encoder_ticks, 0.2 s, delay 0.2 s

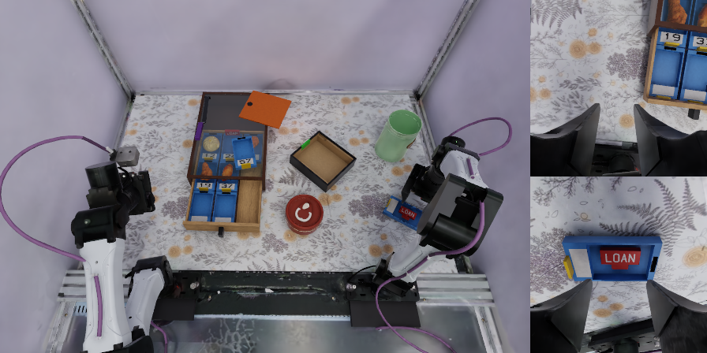R joints -29 95 62 -50 1 3, 243 -436 66, 10 -7 -99, -52 -86 0, 62. L joints 11 40 53 -59 5 4, 184 335 220, 71 6 -71, 10 -100 1, 38. Camera -174 -3 966, 49 3 -87, 1 -100 -2
1721,3132,2752,1478,2056,2079,62,2175,2501,2654,1377,2109,2092,38

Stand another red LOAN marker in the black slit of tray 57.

1712,3273,2855,1398,2047,2071,62,2175,2501,2654,1377,2109,2092,38
